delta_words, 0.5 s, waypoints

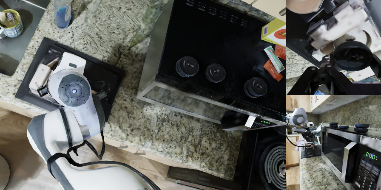R -74 891 240, -18 93 31, -86 1 -51, 61. Camera 1006, 24 95 22, 97 -24 0

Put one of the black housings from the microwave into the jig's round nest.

R left 2 down 21 near 2 tipnear 2 ccw 6 tipright 2 close 40
